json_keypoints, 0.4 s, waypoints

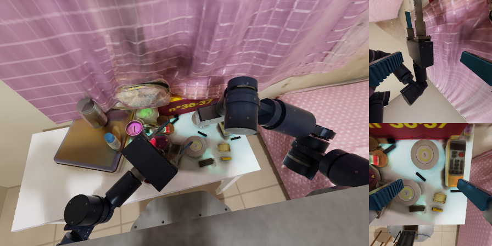R 466 -179 121, 28 -1 -96, 7 -100 3, 92. L 398 -33 207, 58 -80 16, 76 60 25, 92. Base. Head -10 60. Camera 151 -13 701, 49 -8 -87, -17 -99 0
{"right": {"points": [432.4, -178.2, 235.9, 462.2, -123.2, 119.2, 469.5, -234.9, 122.1]}, "left": {"points": [328.5, 62.7, 187.7, 440.5, 0.5, 221.2, 355.5, -66.9, 193.0]}, "base": [0.0, 0.0, 0.000], "head": [-0.174, 1.048]}

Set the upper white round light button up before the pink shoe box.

{"right": {"points": [419.6, -184.1, 247.6, 449.4, -129.1, 130.9, 456.8, -240.8, 133.9]}, "left": {"points": [328.4, 62.6, 187.6, 440.4, 0.4, 221.1, 355.5, -66.9, 192.8]}, "base": [-0.1, 0.0, 0.000], "head": [-0.172, 1.046]}
